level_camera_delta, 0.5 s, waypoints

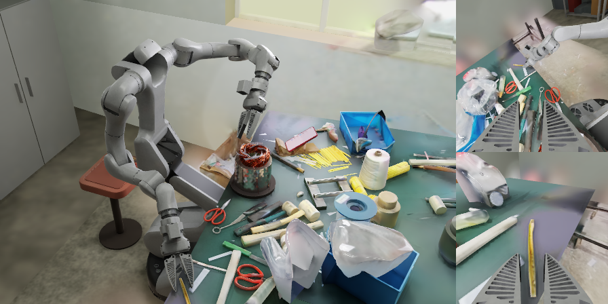R -153 1206 955, 24 53 -81, -96 0 -29, 47. L 65 910 1453, -29 65 -71, -64 42 64, 43. Camera 1226, 0 56 83, 100 0 0

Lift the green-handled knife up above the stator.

R499482503500500500502 L500500500500500500501
